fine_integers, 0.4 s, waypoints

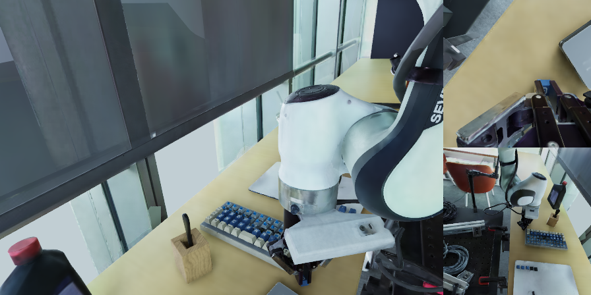R 464 202 18, 0 0 -100, 72 69 0, 13. Camera 352 557 450, 56 -72 -41, -81 -57 -9
46443,20172,1762,12352,28875,-21,1316

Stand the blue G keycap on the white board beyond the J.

46443,20172,4262,12314,28881,-34,47
